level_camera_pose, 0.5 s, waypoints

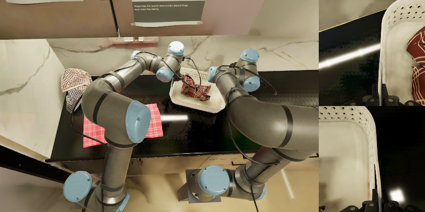R 420 923 610, 0 100 0, 96 0 -26, 6. L 92 924 699, 3 99 13, 96 1 -26, 6. Camera 1024, 1 87 49, 100 -1 0
R605731402500600500596500474006 L523731425503599513596501474006

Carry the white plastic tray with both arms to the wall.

R605731410500600500599500484000 L522731423502599514599500484000
